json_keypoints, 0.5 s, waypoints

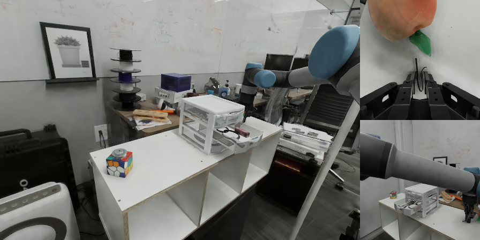R 758 -389 21, 0 0 -100, -88 -48 0, 13. Camera 288 477 375, 70 -60 -39, -63 -77 7
{"arm": {"points": [758.1, -388.5, 141.3, 772.9, -380.8, 21.3, 743.6, -396.8, 21.3]}}

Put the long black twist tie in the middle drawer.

{"arm": {"points": [745.6, -372.2, 176.2, 756.5, -367.7, 56.3, 740.2, -379.5, 56.1]}}
